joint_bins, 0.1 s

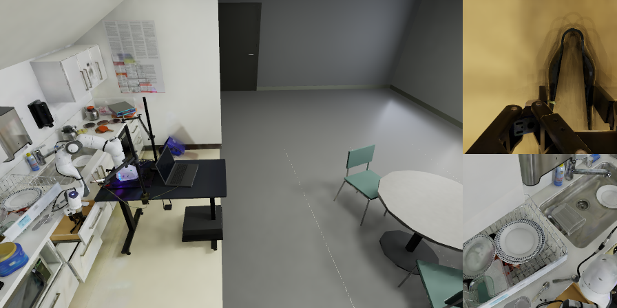R joints 23 59 28 -114 -93 150 35, 297 431 -137, 19 0 -98, -98 1 -19, 53. Camera -948 1936 1553, -5 -83 -56, -100 6 0

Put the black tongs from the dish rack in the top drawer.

128 126 128 126 128 128 129 215
